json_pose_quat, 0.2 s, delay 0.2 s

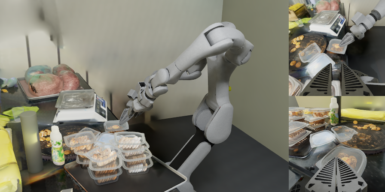R 258 -214 66, 70 44 -57, 53 -85 -1, 0. L 235 -8 200, 20 -67 -72, -98 -19 -9, 28. Base. Camera 581 1455 859, -25 -90 -34, -96 27 0
{"right": {"position": [0.258, -0.214, 0.066], "rotation": [0.131, -0.852, -0.243, -0.446], "gripper": 0.000}, "left": {"position": [0.235, -0.008, 0.200], "rotation": [0.204, 0.705, -0.601, 0.316], "gripper": 0.028}, "base": [0.000, 0.000, 0.000]}

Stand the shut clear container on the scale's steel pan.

{"right": {"position": [0.259, -0.215, 0.076], "rotation": [0.127, -0.849, -0.244, -0.452], "gripper": 0.040}, "left": {"position": [0.231, -0.004, 0.200], "rotation": [0.203, 0.709, -0.597, 0.314], "gripper": 0.030}}
